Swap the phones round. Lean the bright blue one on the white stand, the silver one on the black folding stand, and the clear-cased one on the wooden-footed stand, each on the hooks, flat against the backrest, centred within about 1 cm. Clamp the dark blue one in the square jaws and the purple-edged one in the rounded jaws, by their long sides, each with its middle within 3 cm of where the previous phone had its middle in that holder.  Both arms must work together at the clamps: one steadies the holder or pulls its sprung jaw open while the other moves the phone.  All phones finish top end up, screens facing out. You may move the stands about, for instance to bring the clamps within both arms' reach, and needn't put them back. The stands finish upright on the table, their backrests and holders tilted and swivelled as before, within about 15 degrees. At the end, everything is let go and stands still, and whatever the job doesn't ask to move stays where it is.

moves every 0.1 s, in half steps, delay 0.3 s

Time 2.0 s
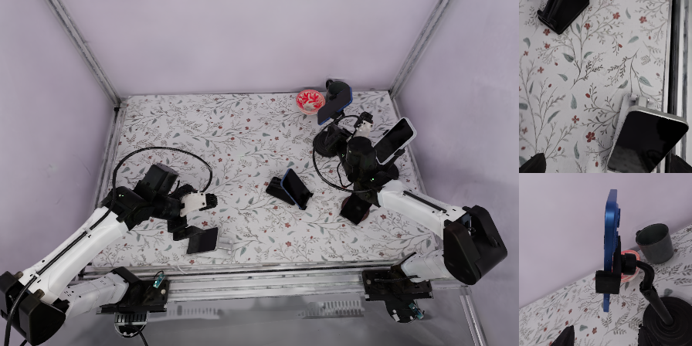C562 R560683393487524596585552498047 L461698323556582512516503401094

R509482509508506505500 L495502456494524500500
R509484509508506505500 L497502458494522500500
R508486507506506504500 L499500462494518498500
R506490504504504502500 L499500462494518498500
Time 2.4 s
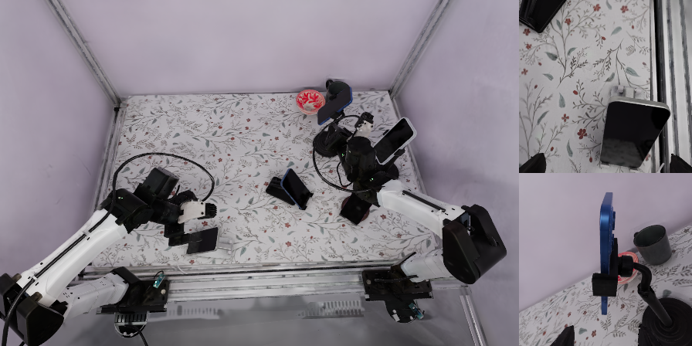C562 R561682394489523597585553497047 L460699318555583506506503400094

R502494502 L499500462494520498500
R500496502 L499500464494518498500
L500498468494514498500
L502498472494512496500
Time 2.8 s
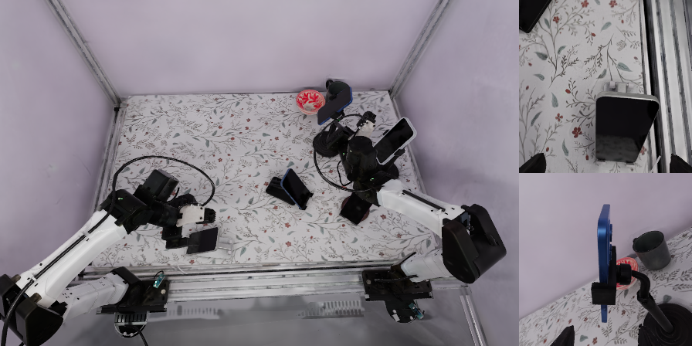C562 R562681394491520598584554496047 L459700316554584503500503400094

L504496474494510496500
L504496476494508496500
L504496478492508495500
L503496480494506496500
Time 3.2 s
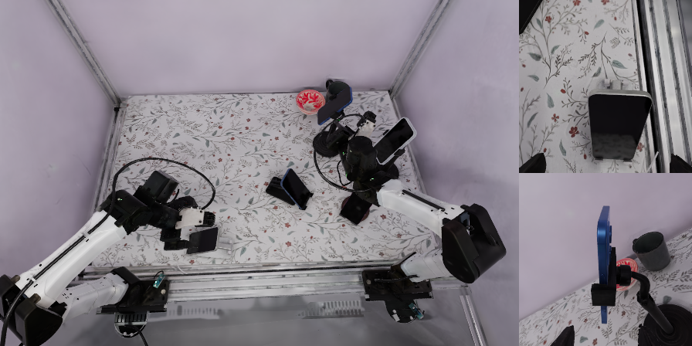C562 R562681395491520598584554496047 L459700314553585501496504400094

L501498486494504498500
L500498494
hold
hold
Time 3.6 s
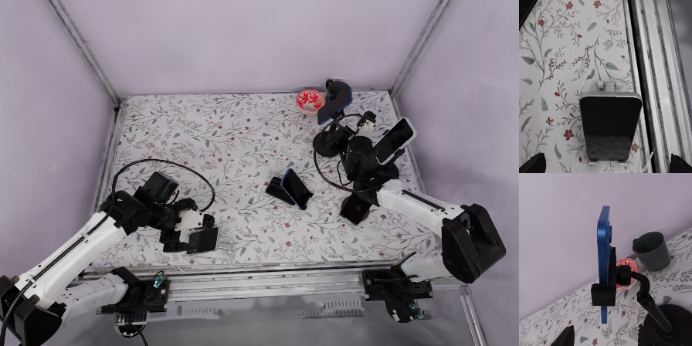C562 R562681395491520598584554496047 L459700312554584498494502400094

hold
L502500504
L500500504
L502500504
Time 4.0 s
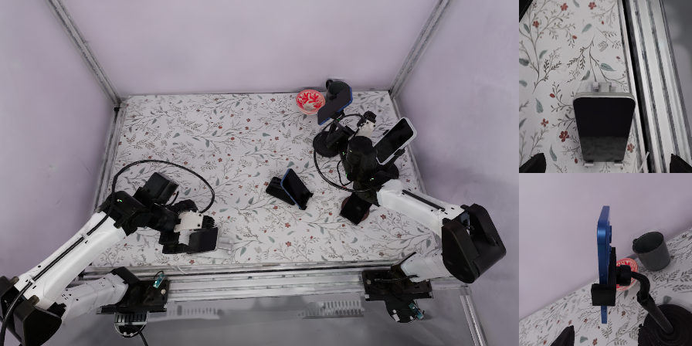C562 R562681395491520598584554496047 L459700311555584496493500400094

L500500504
L500500504
L500500504
hold
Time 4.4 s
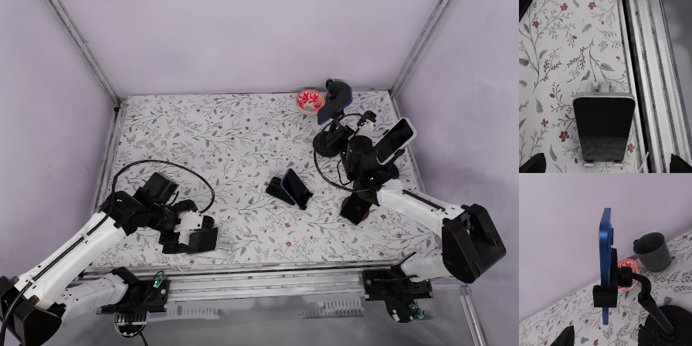C562 R562680395491520598584554496047 L459700311555584496493500400094

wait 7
R496498500500502500500 L506504502
R492498501500504502500 L508508501
R489498507500508502500 L518520501
R489500513500512500500 L524534502
R492504522500512500500 L528548502
R496506524500510498500 L526554504
R500506524500508500500 L524546508502494500500
R505502516500506500500 L517532509504494500500
